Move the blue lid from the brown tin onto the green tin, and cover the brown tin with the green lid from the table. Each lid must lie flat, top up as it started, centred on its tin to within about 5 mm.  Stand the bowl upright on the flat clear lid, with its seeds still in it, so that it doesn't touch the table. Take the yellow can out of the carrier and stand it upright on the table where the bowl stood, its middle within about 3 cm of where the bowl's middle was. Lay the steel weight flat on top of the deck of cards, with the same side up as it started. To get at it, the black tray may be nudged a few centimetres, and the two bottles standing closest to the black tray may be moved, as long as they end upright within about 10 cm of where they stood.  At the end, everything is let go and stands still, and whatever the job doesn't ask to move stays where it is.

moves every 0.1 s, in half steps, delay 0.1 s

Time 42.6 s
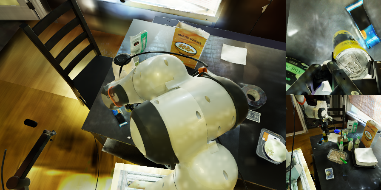C562 R476723358500600500400500502048e518579280

R499504506
hold
hold
hold
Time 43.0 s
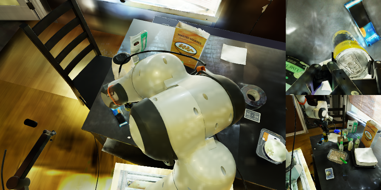C562 R476723359500600500400500502048e517580282

R502496497
R502496497
R502496497
R502496497
R502496497
R502496497
R502496497
R502496497
R502496497
R502496497
R502498497
R502498497
R502498497
R502498497
R502510497
R503520495
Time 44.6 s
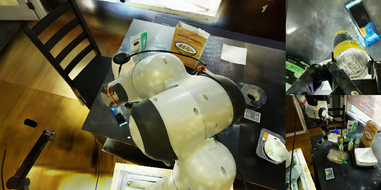C562 R476723359500600500400500502048e517580281

R503536495
R502550497
R499556502
R494558506
